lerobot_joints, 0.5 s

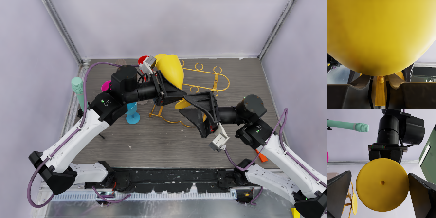R joints 37 48 49 10 -56 -85, 151 -37 416, -7 99 10, -6 -10 99, 86. L joints -43 70 80 -20 27 -76, 193 -25 425, 31 -94 -17, -9 -20 97, 10. Camera -170 25 965, 50 2 -87, -1 -100 -2
{"right_j1.pos": 37.2, "right_j2.pos": 48.0, "right_j3.pos": 49.0, "right_j4.pos": 9.5, "right_j5.pos": -56.2, "right_j6.pos": -85.1, "right_grip.pos": 99, "left_j1.pos": -43.4, "left_j2.pos": 70.4, "left_j3.pos": 80.0, "left_j4.pos": -20.3, "left_j5.pos": 27.3, "left_j6.pos": -75.9, "left_grip.pos": 11}

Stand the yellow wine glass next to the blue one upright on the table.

{"right_j1.pos": 35.4, "right_j2.pos": 39.7, "right_j3.pos": 45.9, "right_j4.pos": 7.8, "right_j5.pos": -52.2, "right_j6.pos": -80.9, "right_grip.pos": 100, "left_j1.pos": -35.5, "left_j2.pos": 60.5, "left_j3.pos": 69.0, "left_j4.pos": -15.4, "left_j5.pos": 35.5, "left_j6.pos": -68.3, "left_grip.pos": 0}
